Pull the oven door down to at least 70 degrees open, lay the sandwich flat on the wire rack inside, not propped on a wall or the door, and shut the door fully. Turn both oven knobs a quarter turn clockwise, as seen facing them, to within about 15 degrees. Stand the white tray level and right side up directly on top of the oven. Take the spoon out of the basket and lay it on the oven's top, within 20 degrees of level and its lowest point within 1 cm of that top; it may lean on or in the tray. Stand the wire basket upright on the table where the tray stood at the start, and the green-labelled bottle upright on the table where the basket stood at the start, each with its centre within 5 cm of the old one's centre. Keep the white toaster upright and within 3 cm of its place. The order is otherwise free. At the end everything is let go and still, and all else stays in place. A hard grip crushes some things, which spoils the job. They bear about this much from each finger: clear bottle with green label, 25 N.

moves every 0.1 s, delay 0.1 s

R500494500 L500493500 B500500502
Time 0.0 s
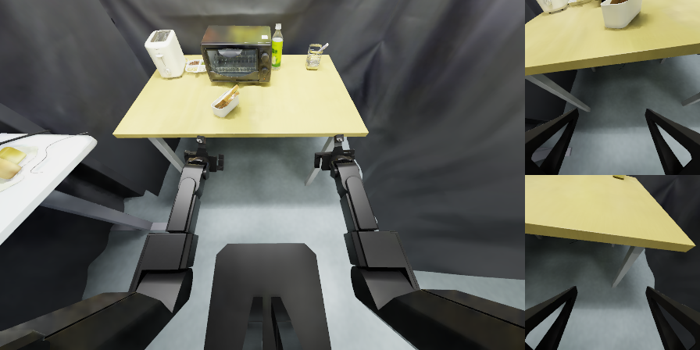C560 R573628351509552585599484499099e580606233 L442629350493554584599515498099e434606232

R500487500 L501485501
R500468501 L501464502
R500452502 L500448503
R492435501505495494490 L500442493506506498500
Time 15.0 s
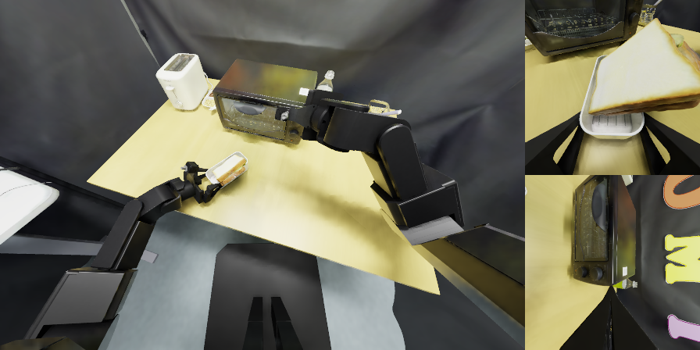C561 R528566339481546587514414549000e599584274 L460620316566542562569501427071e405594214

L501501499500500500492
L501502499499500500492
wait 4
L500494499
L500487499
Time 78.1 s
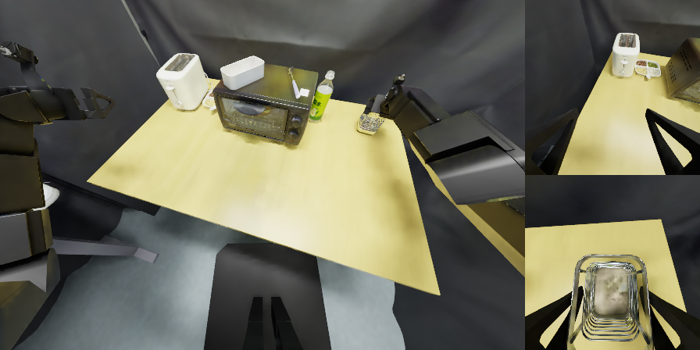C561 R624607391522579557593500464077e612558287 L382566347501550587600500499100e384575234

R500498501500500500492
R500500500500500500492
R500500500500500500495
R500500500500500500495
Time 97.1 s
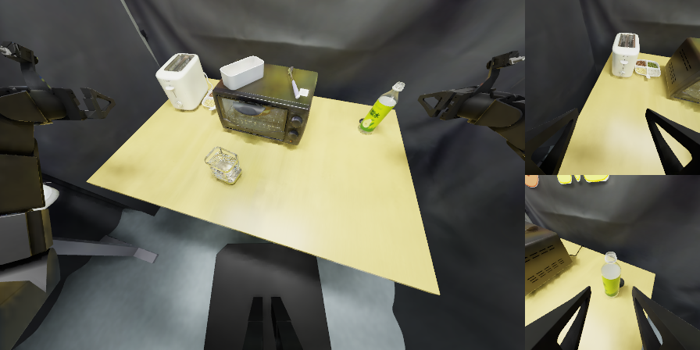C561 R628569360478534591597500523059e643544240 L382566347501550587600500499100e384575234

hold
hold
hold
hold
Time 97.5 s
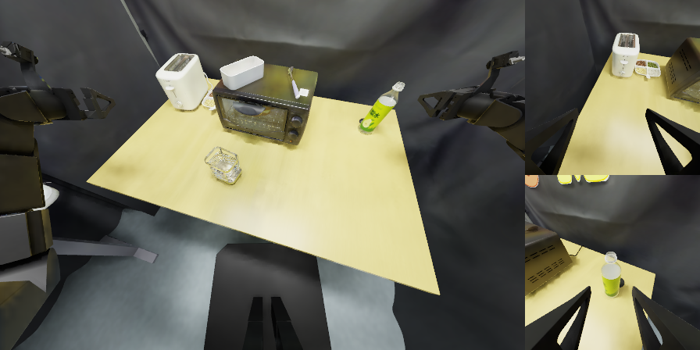C561 R628569360478534591597500523059e643544240 L382566347501550587600500499100e384575234

hold
hold
hold
hold
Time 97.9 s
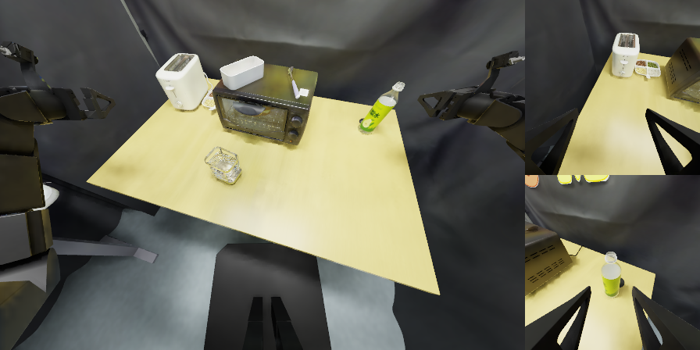C561 R628569360478534591597500523059e643544240 L382566347501550587600500499100e384575234

done
